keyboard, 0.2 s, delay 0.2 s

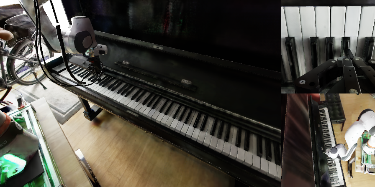R -273 517 669, 0 100 0, -84 1 54, 1. Camera 530, -3 70 72, 100 4 0

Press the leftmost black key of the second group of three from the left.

> d6 r20 s4 x1
